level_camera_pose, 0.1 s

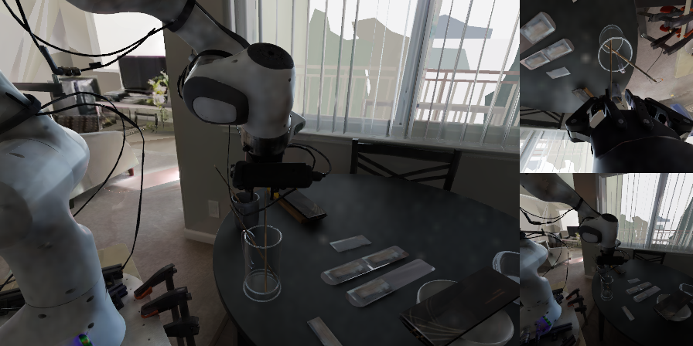R 7 322 622, -2 90 44, -100 0 -4, 42. Camera 562, 0 39 92, 100 -1 0
R502580406498590544400500496042

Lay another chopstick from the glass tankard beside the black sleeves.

R504584406499590544400501497042
